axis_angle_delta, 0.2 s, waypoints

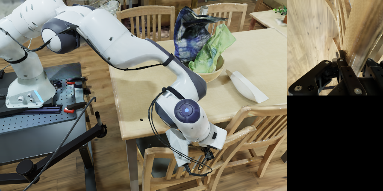R 639 -500 79, 42 11 -90, 0 99 12, 25. Camera 281 -882 835, 19 68 -71, 96 -27 0

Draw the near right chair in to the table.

position: 0.1 3.2 -0.3; rotation: 0.80 0.13 0.59 1.5; gripper: 0.0
